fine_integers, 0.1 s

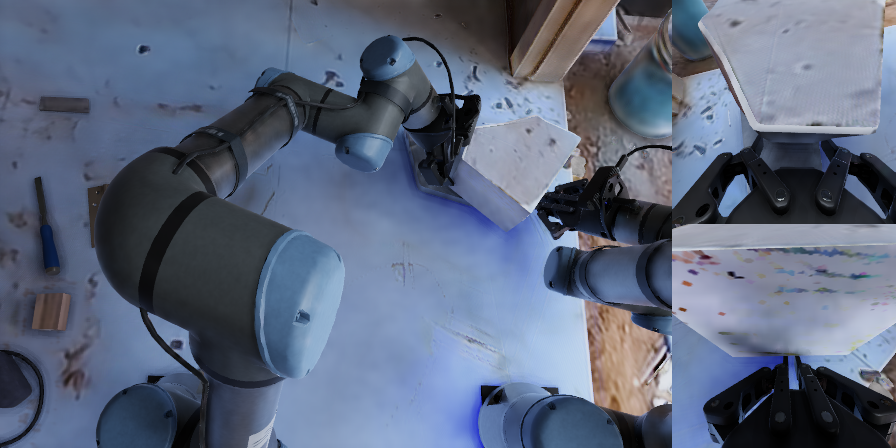R 413 -348 25, 43 60 -67, 81 -59 -2, 12. L 474 -194 58, -17 -52 -84, -95 32 0, 88. Camera 74 16 973, 29 2 -96, 3 -100 -1
41261,-34754,2511,-22951,-11582,-10010,1167,47374,-19383,5827,15380,-21383,4594,8760

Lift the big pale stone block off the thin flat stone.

41544,-34474,3257,-22744,-11683,-10322,1191,47076,-19868,6519,15242,-21396,4722,8760
